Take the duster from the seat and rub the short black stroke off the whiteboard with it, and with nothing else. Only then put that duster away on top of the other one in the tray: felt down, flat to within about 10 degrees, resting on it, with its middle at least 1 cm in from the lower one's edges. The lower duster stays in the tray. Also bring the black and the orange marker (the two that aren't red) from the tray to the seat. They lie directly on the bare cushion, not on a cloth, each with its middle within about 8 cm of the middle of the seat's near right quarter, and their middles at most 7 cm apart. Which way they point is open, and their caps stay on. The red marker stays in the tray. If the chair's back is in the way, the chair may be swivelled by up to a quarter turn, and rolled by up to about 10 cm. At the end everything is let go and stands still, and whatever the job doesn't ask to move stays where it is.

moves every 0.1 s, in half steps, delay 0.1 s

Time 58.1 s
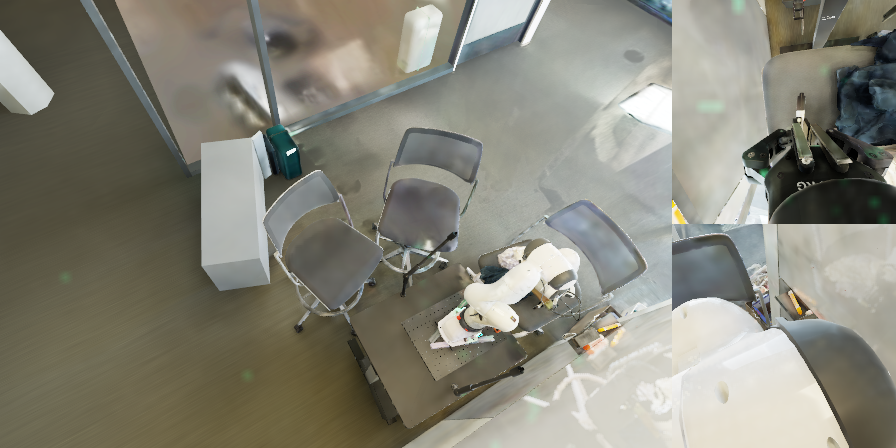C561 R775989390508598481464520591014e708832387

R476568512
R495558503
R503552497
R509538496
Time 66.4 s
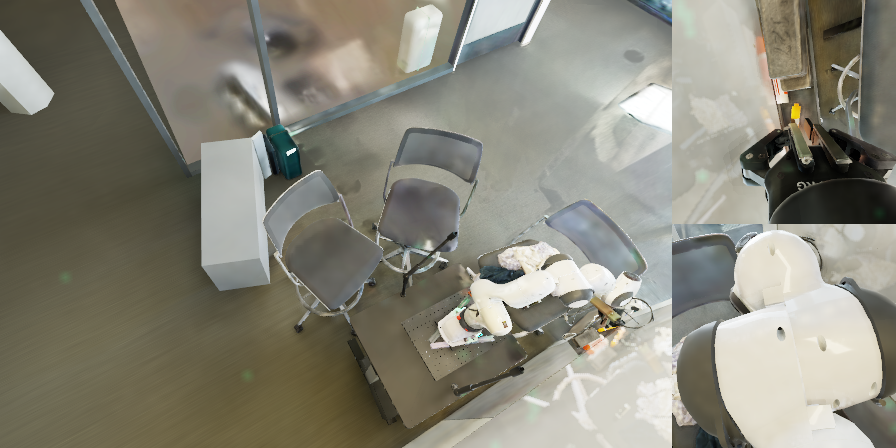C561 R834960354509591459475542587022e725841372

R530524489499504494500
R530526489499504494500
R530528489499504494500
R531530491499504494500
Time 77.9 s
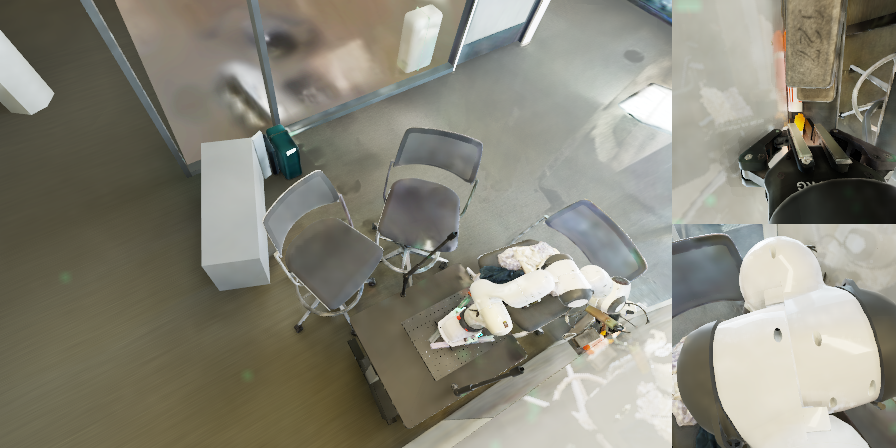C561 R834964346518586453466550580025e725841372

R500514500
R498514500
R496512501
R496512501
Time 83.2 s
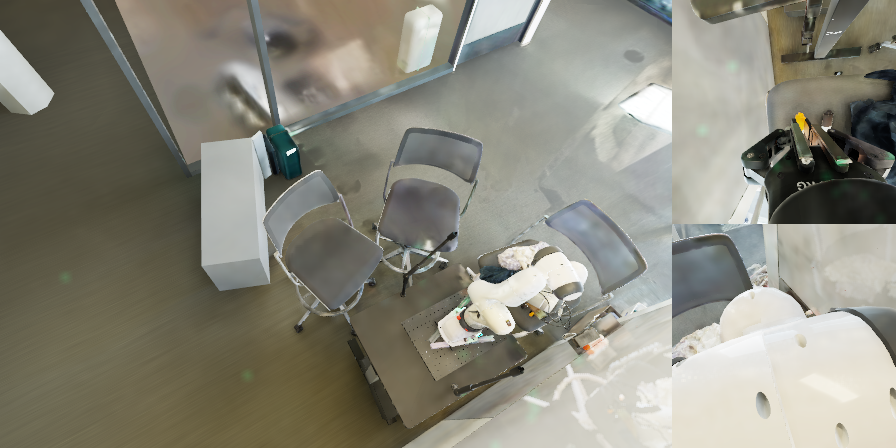C561 R766996379506598481463520591017e713832377

R497510503
R503508503
R505508503
R507508502
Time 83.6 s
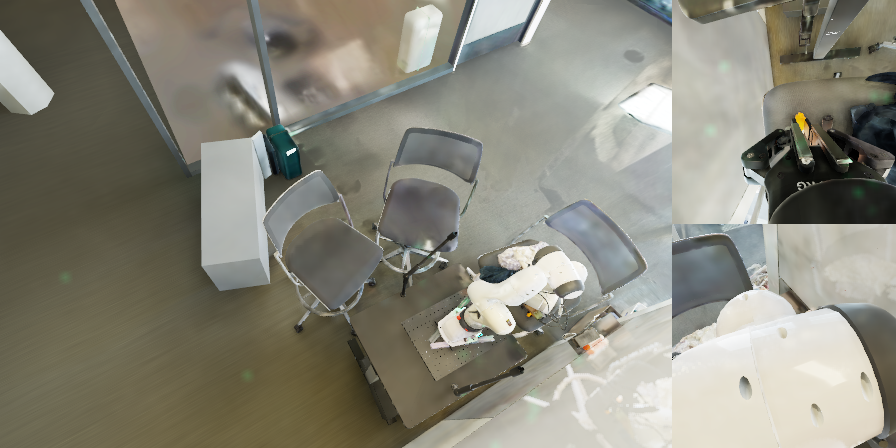C561 R765999379506598481463519591017e715835379

R505506503
R504500501
R505496503
R505494503
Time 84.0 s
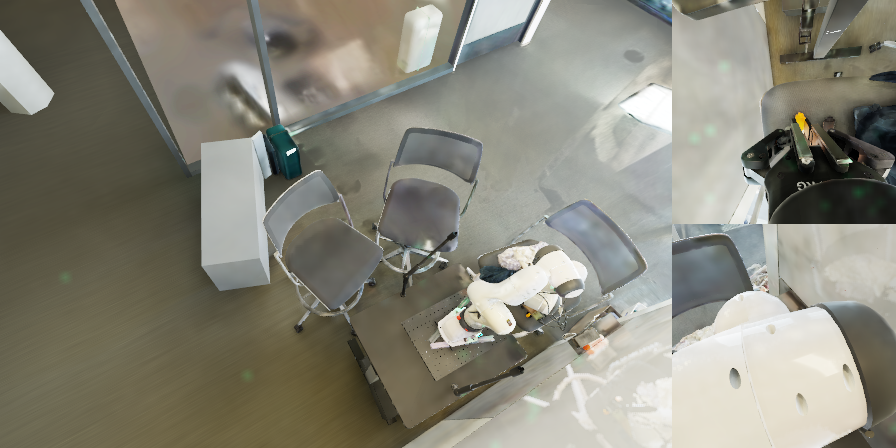C561 R765999379506598481463520591017e717836380

R505494503
R505494503
R504494501
R502494501
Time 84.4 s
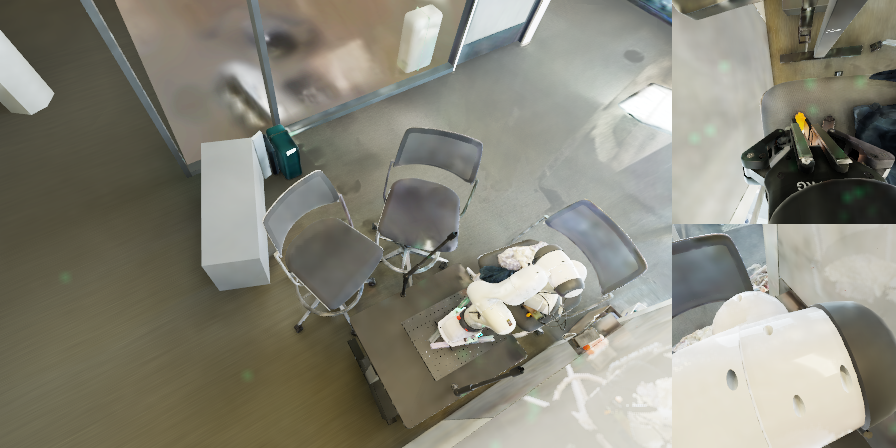C561 R765999379507598481464520591017e717836380

R500496500
R500496498
R499496496
R499496496
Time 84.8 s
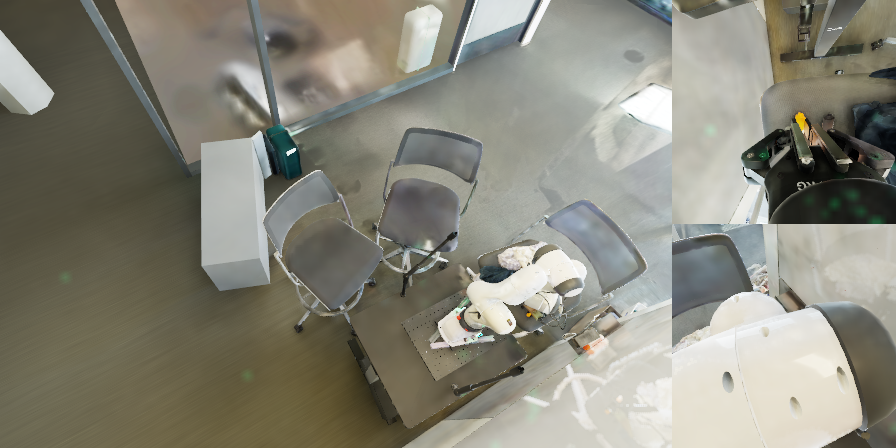C561 R765999379507598480464521591017e716836381

R500496498
R498498499
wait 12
R500496500500500500514
R500496500500500500511
R500496500500500500511
hold
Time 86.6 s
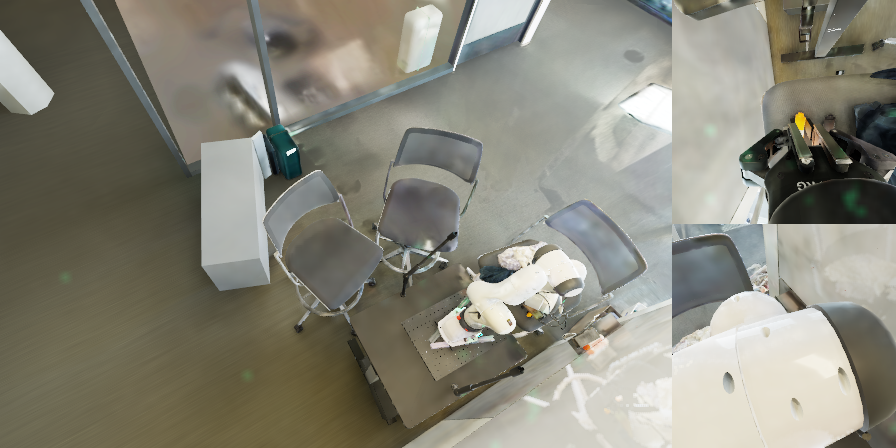C561 R766999379507598480464521591028e716835381

R497480505
R496460507
R499424515500500500529
R505392519502500501529
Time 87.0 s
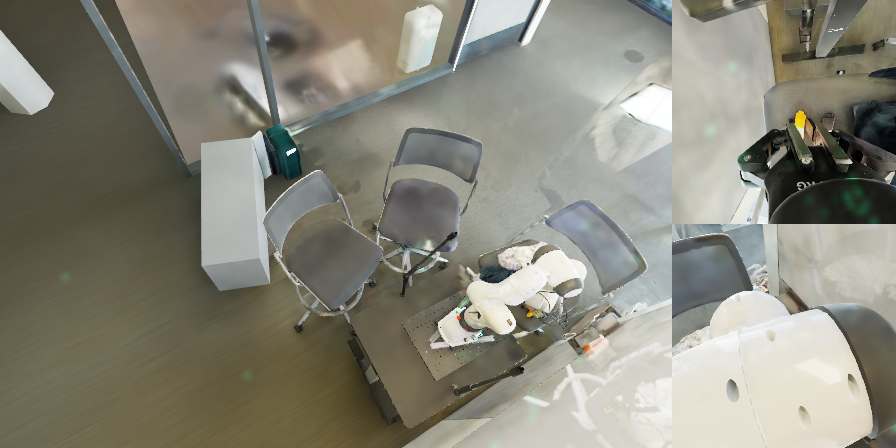C561 R766996380507597479464522591030e712832378

R521364528502500501540
R533348535504498501540
R523386527504498501540
R512432518504498501532
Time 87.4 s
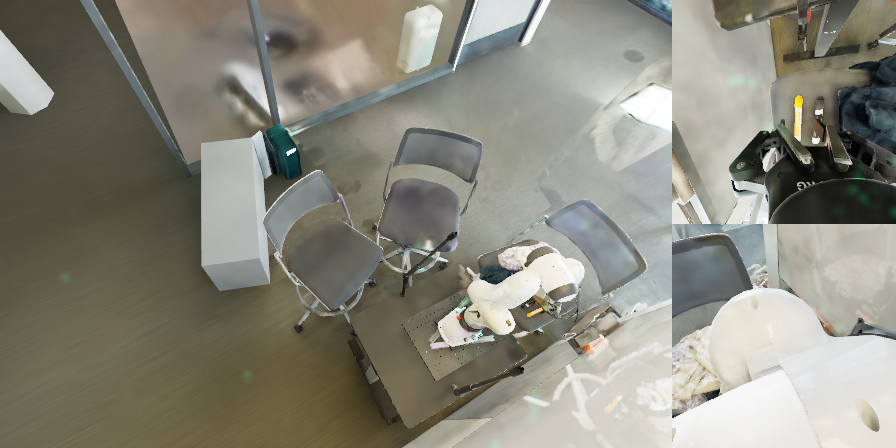C561 R771976384508597479465523591064e700825372

R501476506505498503524
R496504501503498503515
R494514501503498505507
R497512505
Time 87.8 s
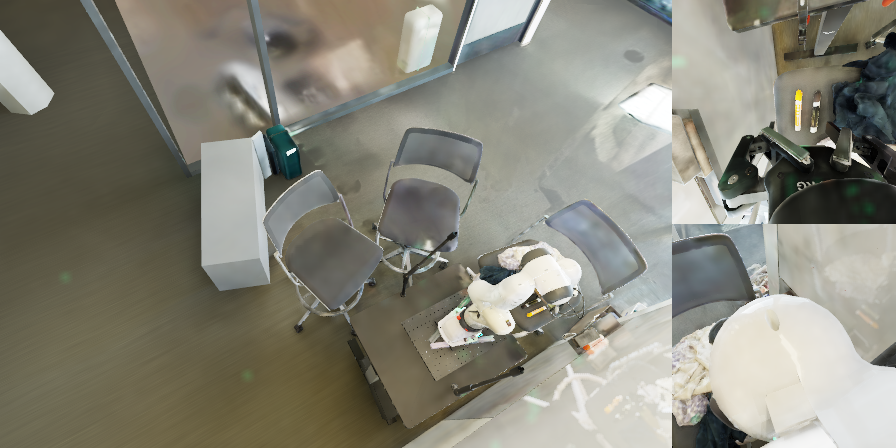C561 R771972384508597479464523591088e694822370

R501510506
R503508505
R505508505
R507506504
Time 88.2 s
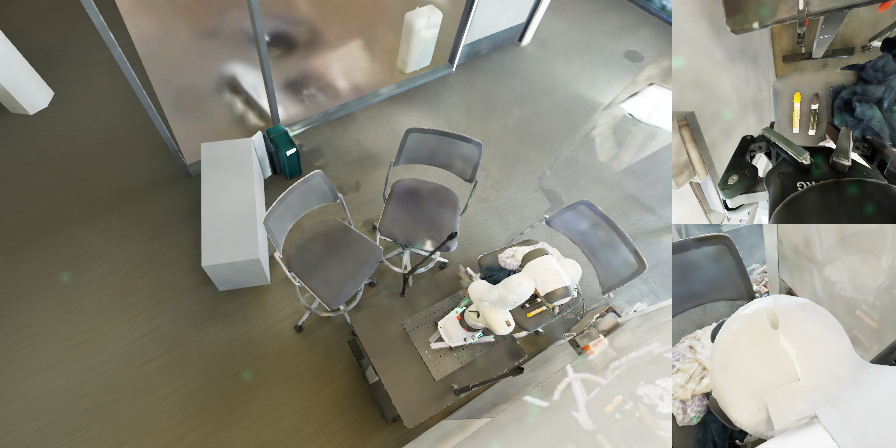C561 R770973385506598480463521591088e694822370

R509502504
R511500503
R509500504
R507500502
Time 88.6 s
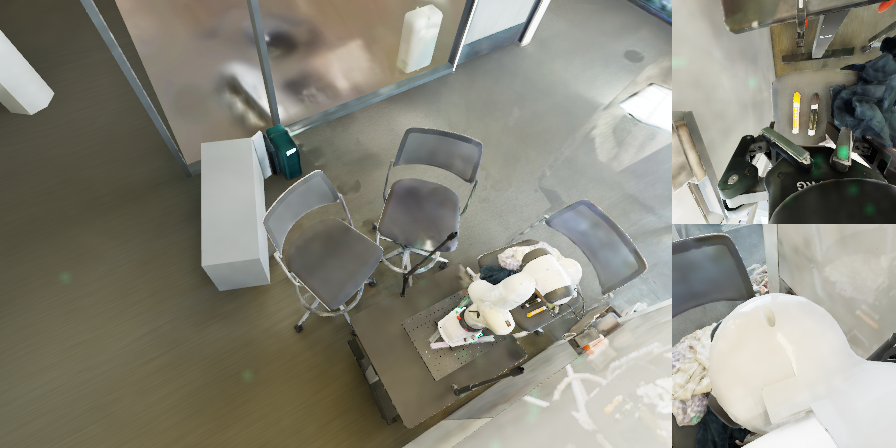C561 R771973385506598480463521591088e695822370

hold
hold
hold
hold
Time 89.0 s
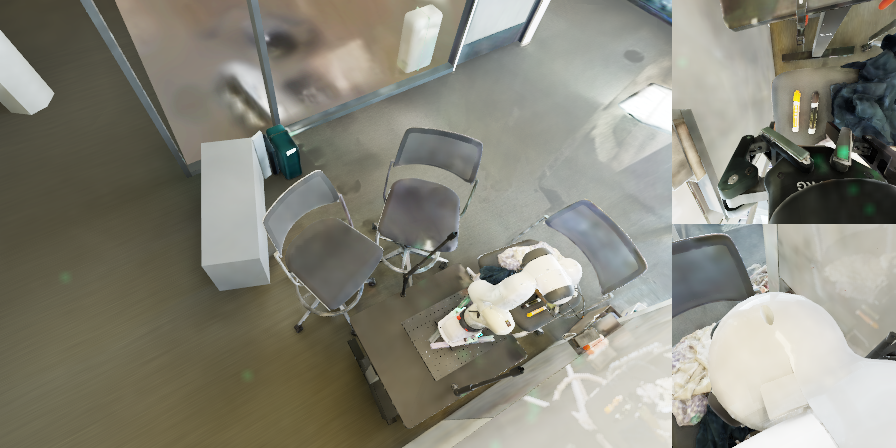C561 R771973385507598480463521591088e696823370

hold
hold
hold
hold
